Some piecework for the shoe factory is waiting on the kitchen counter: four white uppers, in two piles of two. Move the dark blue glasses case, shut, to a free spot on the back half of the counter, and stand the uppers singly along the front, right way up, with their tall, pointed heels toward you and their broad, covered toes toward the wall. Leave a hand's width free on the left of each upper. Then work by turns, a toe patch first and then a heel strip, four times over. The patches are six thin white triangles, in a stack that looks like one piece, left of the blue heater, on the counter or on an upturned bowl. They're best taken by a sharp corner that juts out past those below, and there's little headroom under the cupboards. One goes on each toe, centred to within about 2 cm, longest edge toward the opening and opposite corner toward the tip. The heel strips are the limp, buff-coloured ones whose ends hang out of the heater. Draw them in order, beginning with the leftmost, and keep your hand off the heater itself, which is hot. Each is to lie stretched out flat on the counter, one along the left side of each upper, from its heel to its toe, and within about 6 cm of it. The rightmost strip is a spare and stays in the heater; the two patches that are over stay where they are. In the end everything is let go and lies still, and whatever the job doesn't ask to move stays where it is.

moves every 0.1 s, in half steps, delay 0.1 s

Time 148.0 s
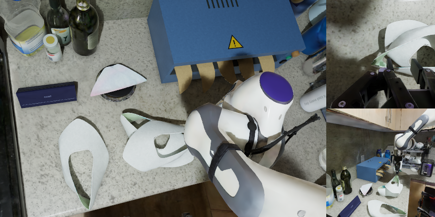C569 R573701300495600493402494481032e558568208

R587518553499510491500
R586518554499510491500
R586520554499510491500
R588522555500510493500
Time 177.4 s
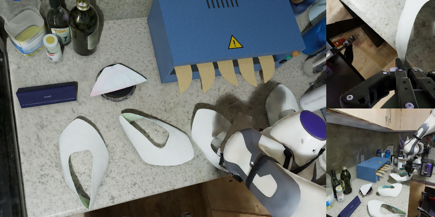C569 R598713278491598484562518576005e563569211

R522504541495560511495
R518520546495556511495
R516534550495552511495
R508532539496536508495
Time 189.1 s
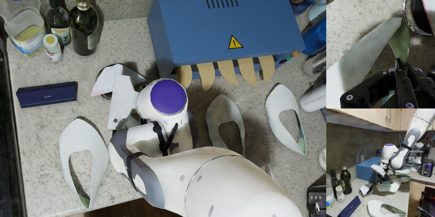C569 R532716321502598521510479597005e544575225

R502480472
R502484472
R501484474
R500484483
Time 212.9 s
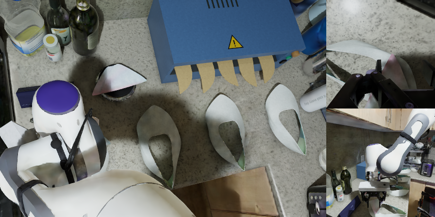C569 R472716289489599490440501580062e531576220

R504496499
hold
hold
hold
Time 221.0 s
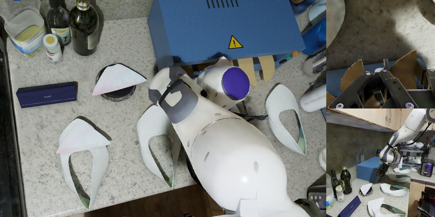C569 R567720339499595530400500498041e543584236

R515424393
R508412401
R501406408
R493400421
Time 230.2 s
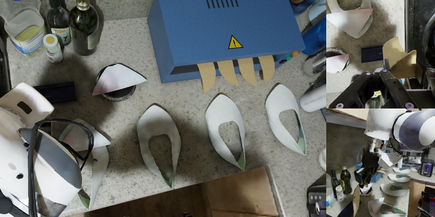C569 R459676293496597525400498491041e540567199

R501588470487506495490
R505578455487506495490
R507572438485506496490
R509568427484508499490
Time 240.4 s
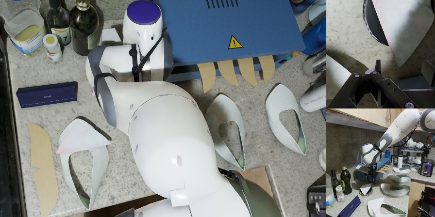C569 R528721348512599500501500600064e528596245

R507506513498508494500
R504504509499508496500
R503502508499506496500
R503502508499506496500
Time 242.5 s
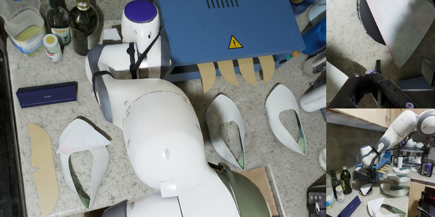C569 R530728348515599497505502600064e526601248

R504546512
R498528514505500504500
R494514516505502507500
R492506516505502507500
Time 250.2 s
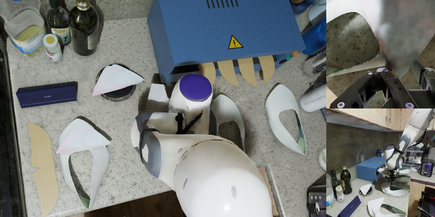C569 R561729310515599498522499598037e536581232

hold
hold
hold
hold
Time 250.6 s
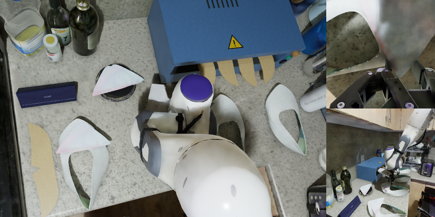C569 R560729311514599499521498598037e536581232

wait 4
R500500500500500500517
R500500500500500500517
R500500500500500500517
R500500500500500500510
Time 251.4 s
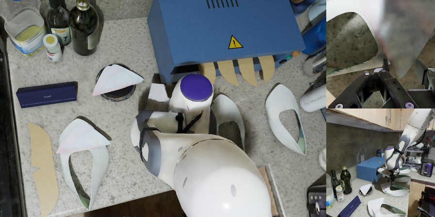C569 R560729311514599499521498598053e536581232

hold
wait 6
R509472499
R515444497
R522432504498486501509
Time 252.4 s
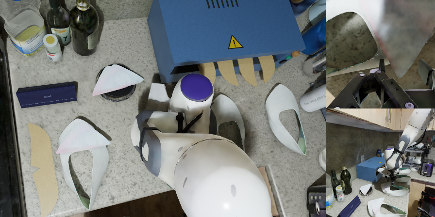C569 R561728312515599499521498598054e536581231

R522426506498470504509
R523438511498458504506
R525454514500450503500
R528468515500446503500
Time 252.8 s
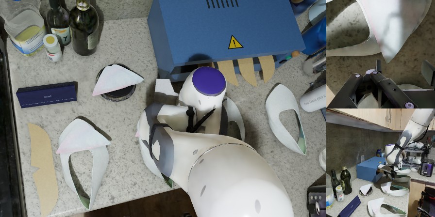C569 R564720315512599503505497600063e539578229

R527476517500444503500
R524478523502444503500
R523478528504444502500
R521478529507444503500
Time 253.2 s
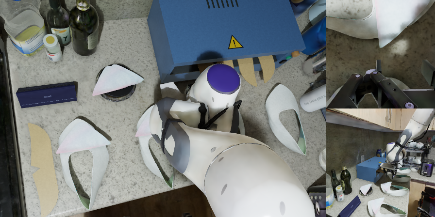C569 R569718319510599505477497597063e543578229

R519478530507444503500
R517478530507444503500
R517476530507444503500
R518476532508444501500
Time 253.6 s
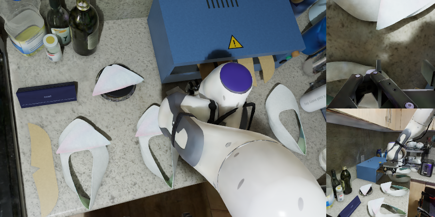C569 R572717324507599510450495586063e547578230

R519476530507444500500
R519478530509446499500
R519478530509446499500
R518480532509446499500
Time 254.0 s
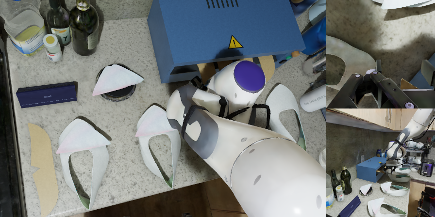C569 R576715329504599515428492569063e551578230

R519480533509444496500
R520482535511444495500
R520484535511446495500
R523486535511446495500
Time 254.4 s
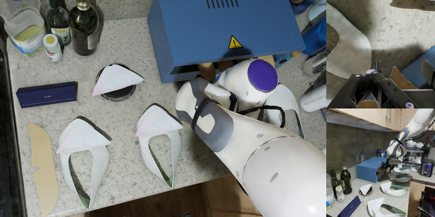C569 R579712333500598520411491545063e555579231

R524488537510446493500
R523488535511448492500
R519492533511454492500
R515494528510462493500
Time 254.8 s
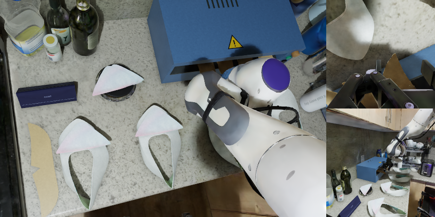C569 R582710338497597525402492520063e558579231

R510496520507474495500
R507496520507478495500
R508496521507478495500
R510494520507476495500
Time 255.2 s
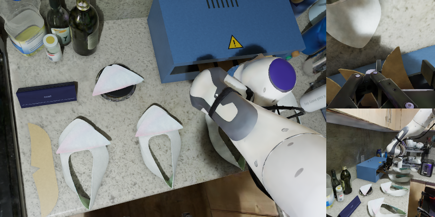C569 R583709340496596527400494507063e561580232

R512494521507476495500
R510496517507482495500
R507498513505488497500
R503500510503494498500
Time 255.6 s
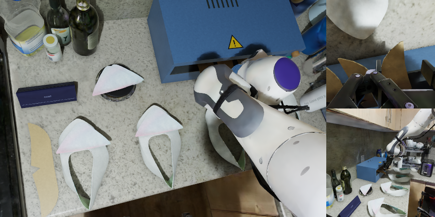C569 R585709342495596528400496497063e562580233

R500500507
R500498507
R502498506
R501498504
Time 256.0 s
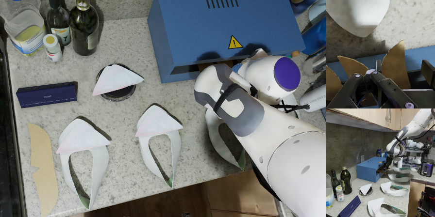C569 R585709343495596529400496495063e562581233

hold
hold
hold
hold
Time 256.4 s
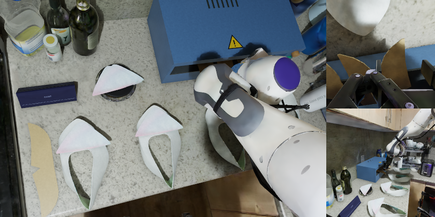C569 R585709343495595530400496495063e563582234

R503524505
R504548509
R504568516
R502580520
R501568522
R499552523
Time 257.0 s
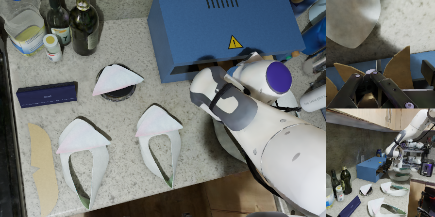C569 R585719344495596529400497495063e564585238

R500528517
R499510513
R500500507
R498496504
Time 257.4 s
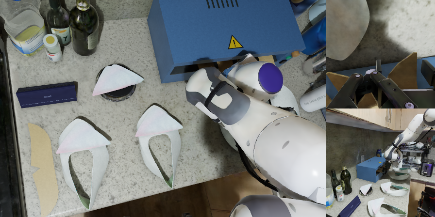C569 R585723346495596529400497495063e564589242

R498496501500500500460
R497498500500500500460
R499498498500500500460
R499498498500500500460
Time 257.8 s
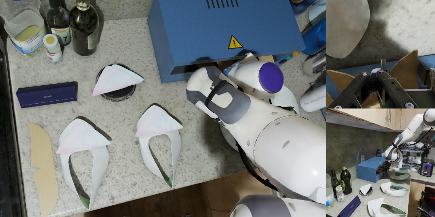C569 R585723347495595530400497495041e564589242

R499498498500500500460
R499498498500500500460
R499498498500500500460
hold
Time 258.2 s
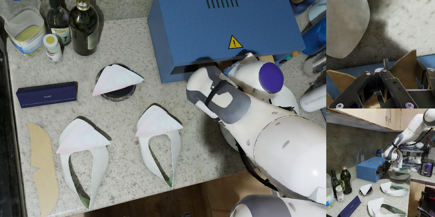C569 R585723347495595530400497495041e565589242

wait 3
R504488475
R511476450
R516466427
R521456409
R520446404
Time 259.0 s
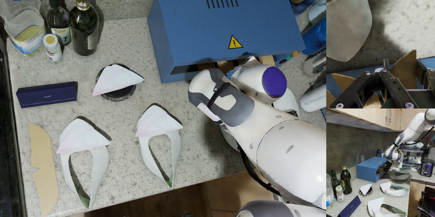C569 R587721341495595530400496495041e565585238

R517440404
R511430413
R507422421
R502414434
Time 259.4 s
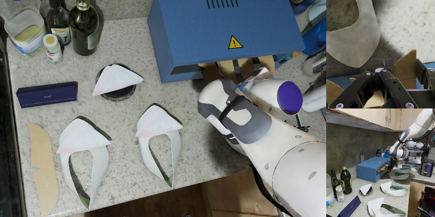C569 R590712331496595530400497496041e564578228

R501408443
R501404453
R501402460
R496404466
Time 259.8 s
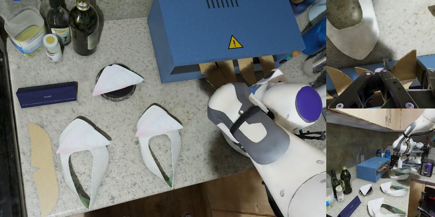C569 R591699327495595532400496494041e562572218

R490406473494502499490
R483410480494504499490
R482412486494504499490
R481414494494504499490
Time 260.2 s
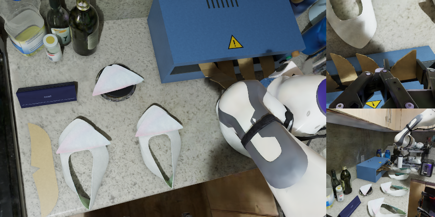C569 R588685326494595532400496494041e559568209

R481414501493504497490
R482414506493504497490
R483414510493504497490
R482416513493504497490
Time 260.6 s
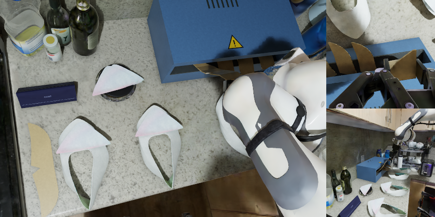C569 R584673328493595532400495493041e558567203

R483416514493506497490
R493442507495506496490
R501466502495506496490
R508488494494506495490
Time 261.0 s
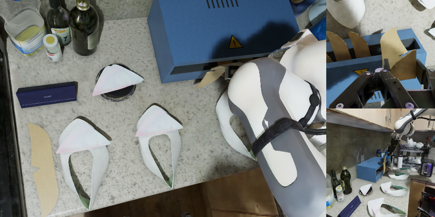C569 R580662331493594532400495493041e557566200

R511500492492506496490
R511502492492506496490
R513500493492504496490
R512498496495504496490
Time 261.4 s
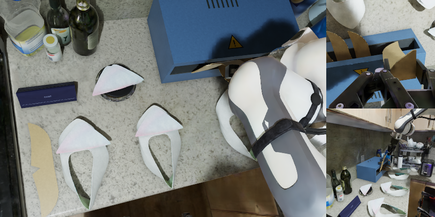C569 R580662330494595530400495494041e556566200

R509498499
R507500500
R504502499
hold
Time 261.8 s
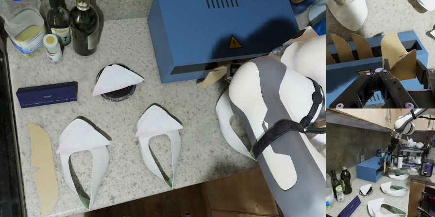C569 R581662330495595529400496495041e557566200

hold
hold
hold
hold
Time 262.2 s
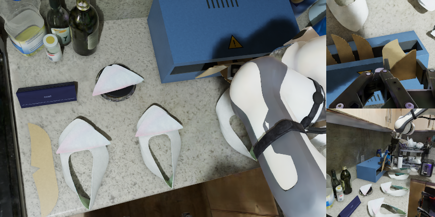C569 R582662330495596529400496496041e557566200

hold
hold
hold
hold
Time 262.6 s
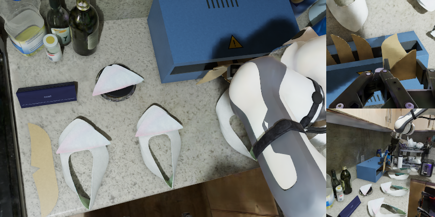C569 R581662330495596529400496495041e557566200

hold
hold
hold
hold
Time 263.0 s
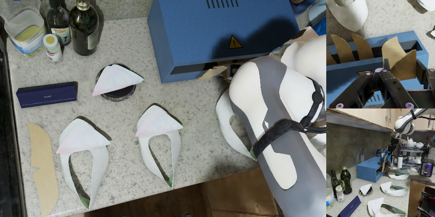C569 R581662330495596529400496496041e557566200

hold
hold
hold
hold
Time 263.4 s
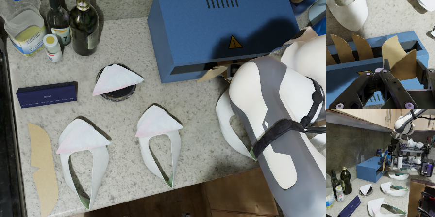C569 R581662330495596529400496496041e557566200

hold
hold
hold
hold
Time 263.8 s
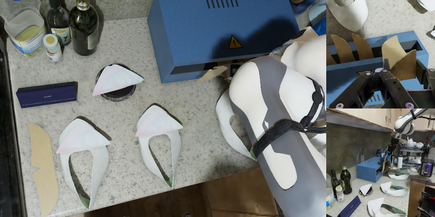C569 R581662330495596529400496496041e557566200

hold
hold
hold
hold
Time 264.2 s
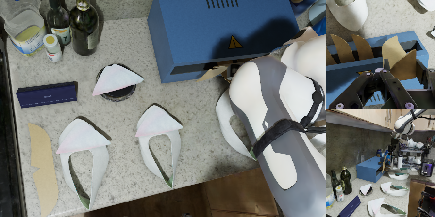C569 R581662330495596529400496496041e557566200

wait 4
R473500493
R447502484
R423502474
R408504465
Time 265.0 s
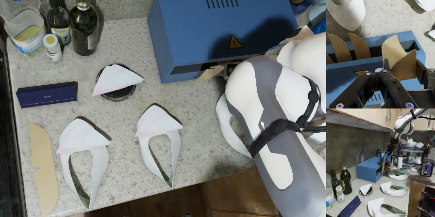C569 R576663330494596529400496494041e556566199

R404502456
R407498449
R410498446502504499490
R414498446
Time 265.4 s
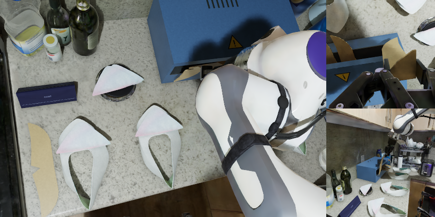C569 R562663327493596528400495493041e554565195

R416500447
R416500447
R416502447500504497490
R417502449
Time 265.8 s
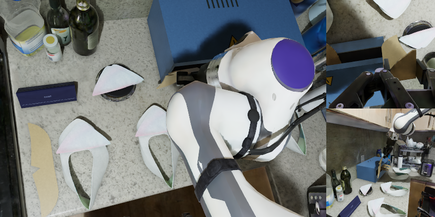C569 R548663322493596528400495493041e552565191

R418502451503504498490
R419502449
R419502449
R421502451502504496490
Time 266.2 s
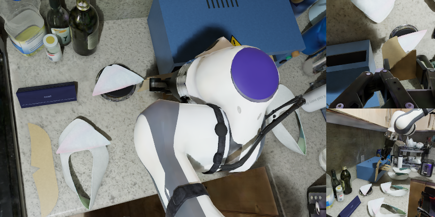C569 R534664318492596528400494492041e550565187

R422504453
R423508454
R430524457500504497490
R435540458498504497490
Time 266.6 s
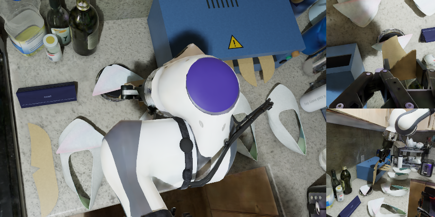C569 R520665313492596528401495491041e548565185

R458564466495504496490
R477582475492504496490
R496596481489504495490
R504602482489506495490
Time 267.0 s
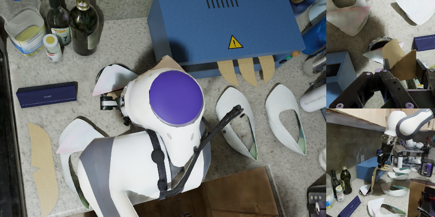C569 R514674309493597524401495491041e547565188

R511594467487506495490
R514584451487504495490
R518572436485504493490
R520562424485504493490
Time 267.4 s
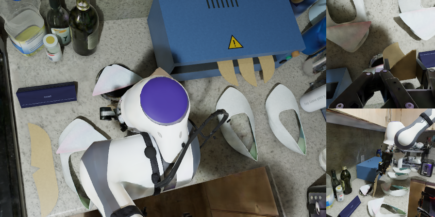C569 R515687304495599516400496492041e547565194

R522560420485504493490
R523562415485504493490
R523564415484504492490
R521568416483504493490
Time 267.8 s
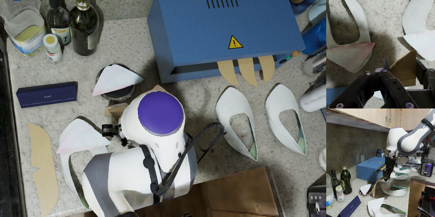C569 R518696294497600508400498492041e547565195

R521570419483504493490
R518572423483504493490
R518574426483504493490
R519576430483504493490
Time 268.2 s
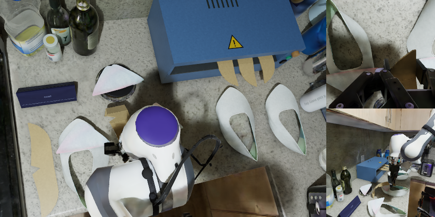C569 R521706283500600499400500492041e547566197

R517580434483504493490
R516582437484504492490
R516586440483504493490
R515588442484504494490
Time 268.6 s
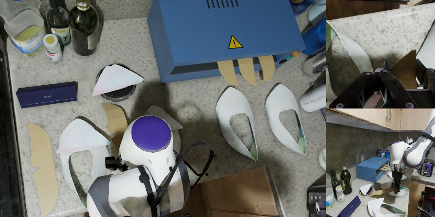C569 R523717275503599490400502491041e547567204

R514584448484504494490
R515576455485506493490
R515564462488506494490
R510542476492504496490
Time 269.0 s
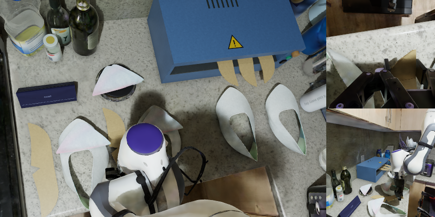C569 R524728268505598482400503491041e546570214

R507534483495504496490
R505528487498504497490
R505526487
R505524487498504497490
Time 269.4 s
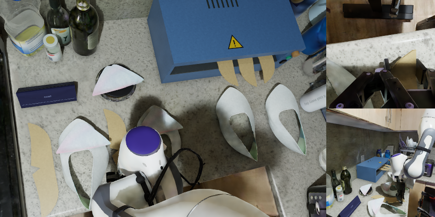C569 R525733266505598479400503491041e546572219

R503518488
R505518489
R503518490
R505518489
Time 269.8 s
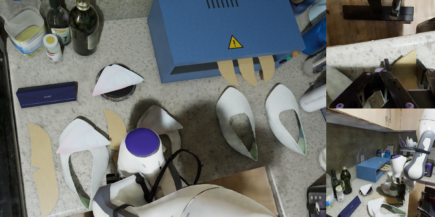C569 R525736265505597478400503491041e546573222

R505520489
R503514490
R503510490
R503504493
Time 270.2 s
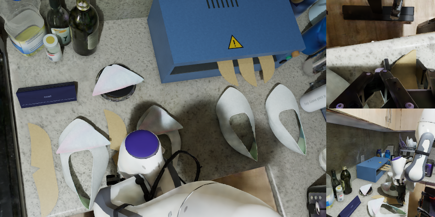C569 R525738264505597478400503491041e546574223

R503502493
R504500495
R504500495
R504500495
